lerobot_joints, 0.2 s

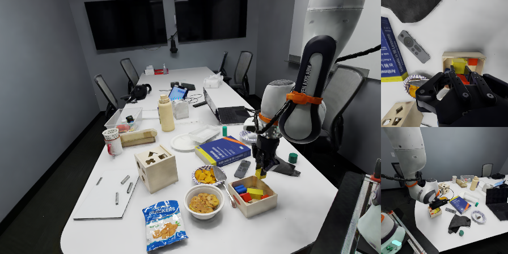R joints -23 13 6 -163 -25 183 -55, 370 -63 121, 12 0 -99, -87 47 -10, 29. Camera 91 546 618, 66 -62 -42, -71 -70 -9
{"j1.pos": -23.2, "j2.pos": 12.6, "j3.pos": 6.4, "j4.pos": -162.8, "j5.pos": -24.8, "j6.pos": 182.5, "j7.pos": -55.0, "grip.pos": 33}

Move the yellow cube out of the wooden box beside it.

{"j1.pos": -33.8, "j2.pos": 10.3, "j3.pos": 12.6, "j4.pos": -162.2, "j5.pos": -20.3, "j6.pos": 178.1, "j7.pos": -56.0, "grip.pos": 1}
